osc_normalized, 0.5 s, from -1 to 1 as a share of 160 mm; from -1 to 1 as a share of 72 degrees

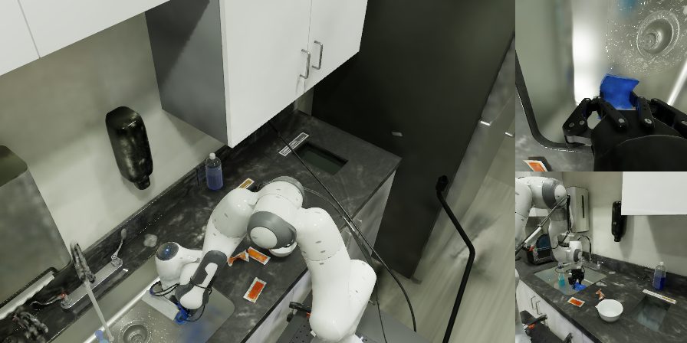R 497 158 -48, -3 1 -100, 100 0 -3, 60. Camera -178 678 1419, 41 -59 -70, -82 -57 0

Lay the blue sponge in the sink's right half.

[0.000, 0.002, -0.292, -0.009, -0.002, -0.001, 0.56]
